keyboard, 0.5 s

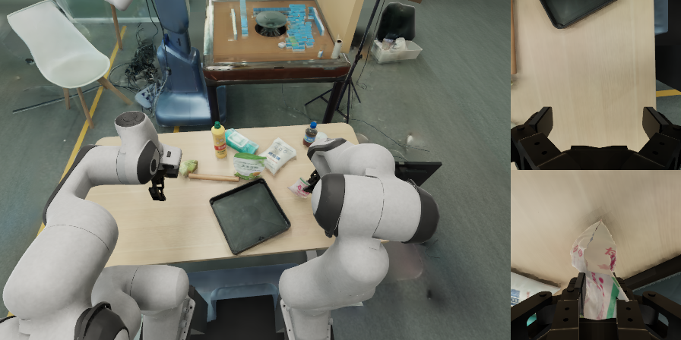R 244 987 582, -42 89 19, -25 9 -97, 21. L -291 806 466, 0 100 0, -1 0 -100, 85. Camera 1111, 2 83 56, 100 -2 0

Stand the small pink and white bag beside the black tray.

R> a17 r47 s5 x21
